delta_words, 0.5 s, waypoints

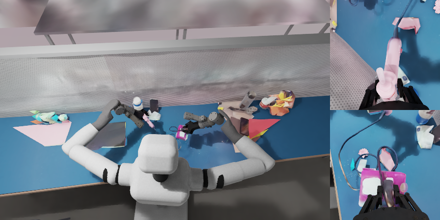R 145 1117 535, -66 74 9, 13 0 99, 21. L -124 1123 633, 59 79 18, -63 59 -51, 33. Camera 1388, 1 85 52, 100 -1 0

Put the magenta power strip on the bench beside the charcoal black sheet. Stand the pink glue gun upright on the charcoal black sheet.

R left 193 down 6 near 24 ccw 15 tipleft 1 close 21 L left 172 down 14 near 1 tipaway 2 ccw 3 tipleft 5 close 33
